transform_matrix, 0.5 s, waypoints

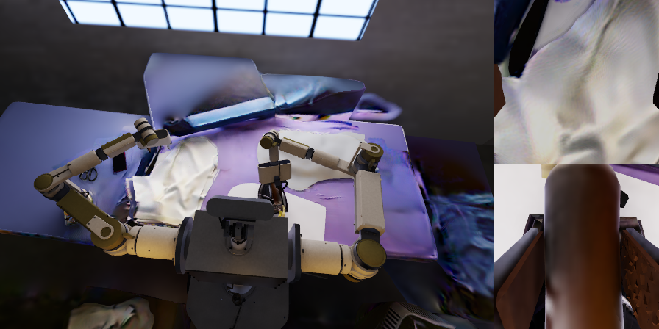R 335 -143 158, -55 -16 -82, -27 96 0, 39. L 504 444 221, 25 9 -96, 31 -95 -1, 84. Camera -168 -22 1323, 49 2 -87, 8 -100 2
right matrix: -0.788 -0.273 -0.551 0.335 -0.224 0.962 -0.156 -0.143 0.573 0.000 -0.820 0.158; gripper: 0.039
left matrix: 0.919 0.306 0.248 0.504 0.292 -0.952 0.093 0.444 0.265 -0.013 -0.964 0.221; gripper: 0.084

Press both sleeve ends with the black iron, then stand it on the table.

right matrix: -0.796 -0.237 -0.557 0.343 -0.193 0.972 -0.137 -0.020 0.573 -0.002 -0.819 0.121; gripper: 0.000
left matrix: 0.918 0.310 0.247 0.504 0.296 -0.951 0.095 0.446 0.264 -0.014 -0.964 0.221
